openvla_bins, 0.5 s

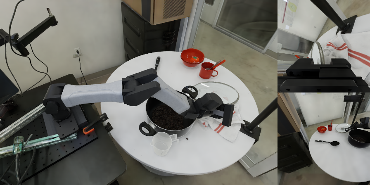R 380 62 782, 82 -6 58, -5 98 18, 13. Camera 697, -3 -67 -74

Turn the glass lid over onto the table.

130 125 131 130 133 133 0
